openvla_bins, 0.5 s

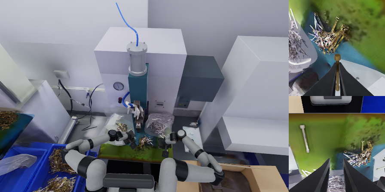R 132 410 1105, -26 66 71, -96 -24 -13, 24. L -88 369 1168, 44 49 75, -74 68 -1, 5. Camera 1201, 0 -69 -72

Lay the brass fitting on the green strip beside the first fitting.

73 110 125 135 86 169 68 153 150 104 137 192 159 2
